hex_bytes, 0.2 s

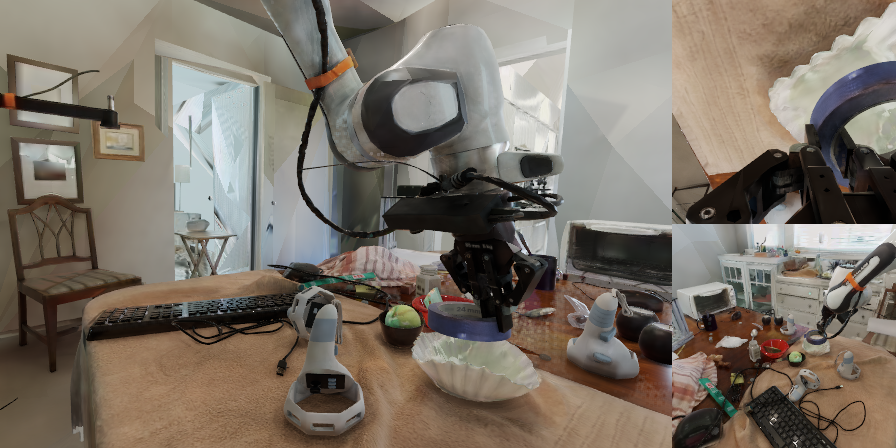R 212 151 420, 27 96 7, -50 8 86, 17. Camera 267, 0 9 100, 100 -3 0

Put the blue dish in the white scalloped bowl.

805802804800800800FFF
